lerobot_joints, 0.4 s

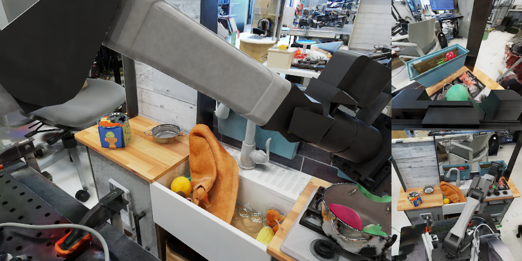R joints -36 161 130 5 0 0, 570 -420 323, 72 -53 -45, -59 -80 0, 48. Camera 117 -406 599, 68 56 -47, 64 -77 0
{"j1.pos": -36.4, "j2.pos": 161.2, "j3.pos": 129.9, "j4.pos": 4.6, "j5.pos": 0.0, "j6.pos": 0.1, "grip.pos": 64}

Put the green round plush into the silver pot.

{"j1.pos": -36.0, "j2.pos": 166.3, "j3.pos": 135.8, "j4.pos": 1.5, "j5.pos": -0.1, "j6.pos": 0.0, "grip.pos": 4}
